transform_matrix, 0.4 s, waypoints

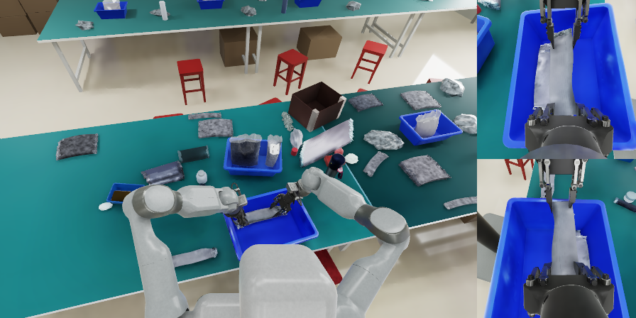R 525 -145 195, -9 47 -88, 95 30 6, 44. L 483 -17 193, 16 -36 -92, -95 -30 -5, 41. Camera -62 53 1345, 63 -2 -78, 0 -100 2
right matrix: -0.295 0.952 -0.087 0.525 0.832 0.301 0.467 -0.145 0.470 0.065 -0.880 0.195; gripper: 0.044
left matrix: 0.253 -0.954 0.160 0.483 -0.884 -0.296 -0.363 -0.017 0.394 -0.050 -0.918 0.193; gripper: 0.041

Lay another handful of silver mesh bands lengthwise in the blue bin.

right matrix: -0.265 0.963 -0.043 0.526 0.829 0.250 0.500 -0.155 0.493 0.097 -0.865 0.125; gripper: 0.000
left matrix: 0.224 -0.970 0.098 0.486 -0.892 -0.245 -0.379 -0.026 0.391 -0.003 -0.920 0.126; gripper: 0.000
